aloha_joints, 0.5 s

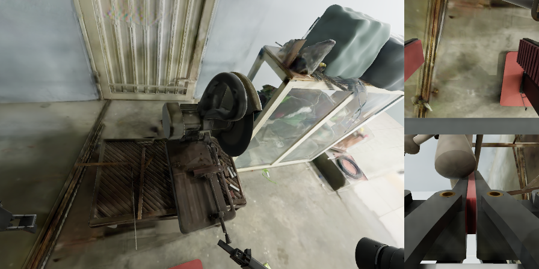R joints -145 102 83 -86 153 64 -75, 199 -217 -3, 73 68 -6, -5 -4 -100, 0. L joints 50 71 -95 -113 -48 142 -51, 374 469 178, 0 1 -100, 2 -100 -1, 86. Camera 185 111 864, 56 -35 -75, -26 -93 25
[0.879, 1.237, -1.652, -1.969, -0.842, 2.481, -0.884, 1.00, -2.524, 1.772, 1.445, -1.493, 2.662, 1.122, -1.316, 0.00]

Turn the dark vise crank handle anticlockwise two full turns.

[0.879, 1.237, -1.652, -1.969, -0.842, 2.481, -0.884, 1.00, -2.540, 1.751, 1.519, -1.495, 2.643, 1.170, -1.247, 0.00]
